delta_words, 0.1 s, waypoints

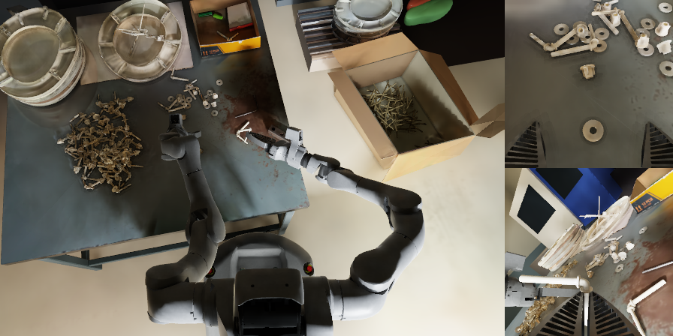R -15 1269 603, -84 21 51, 49 70 52, 5. L -287 1352 645, -5 85 52, 100 0 9, 119. Camera 1389, 0 94 34, 100 0 0

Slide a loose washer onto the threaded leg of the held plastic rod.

R right 1 up 1 away 6 cw 1 tipleft 3 close 5 L right 1 up 1 away 1 tipaway 1 cw 1 open 1
